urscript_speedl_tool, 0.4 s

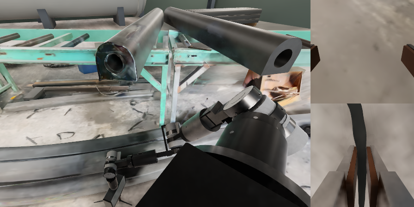R -205 959 349, 0 100 0, 31 0 95, 7. L -733 844 -74, -59 67 45, 62 1 79, 74. Base. Head -52 37. Camera 1016, 0 60 80, 100 -1 0

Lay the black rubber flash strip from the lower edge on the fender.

speedl(in_tool([0.006, -0.001, -0.011, 0.01, 0.01, -0.01]), a=5) # right
rq_move(255) # right
speedl(in_tool([0.000, 0.000, 0.000, 0.00, 0.00, 0.00]), a=5) # left
rq_move(0) # left
set_base([0.000, 0.000, 0.000])
set_head([0.00, 0.00])
